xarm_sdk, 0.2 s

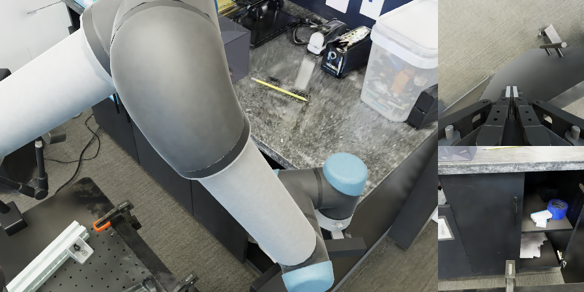R 605 -255 335, -3 -3 -100, -83 56 1, 1. Camera 156 -459 1179, 43 52 -74, 78 -63 0
arm.set_servo_cartesian([605.2, -255.3, 334.9, 179.7, -2.1, -123.8])
arm.set_gripper_position(11)

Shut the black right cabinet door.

arm.set_servo_cartesian([604.6, -254.4, 333.0, 179.5, -2.1, -123.7])
arm.set_gripper_position(4)
